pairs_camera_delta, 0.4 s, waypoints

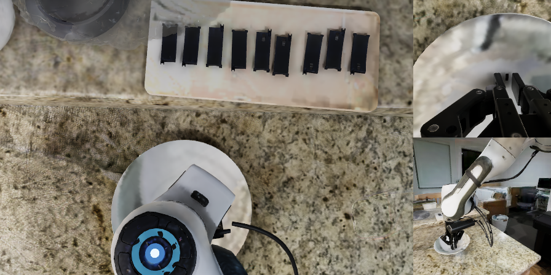R -43 138 769, 1 12 99, -99 14 -1, 17. Camera 803, -1 -12 -99

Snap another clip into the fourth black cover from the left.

position x=-1 y=+3 z=+6 rotation rx=-0.3 ry=+0.2 rz=-0.2 grip=-1
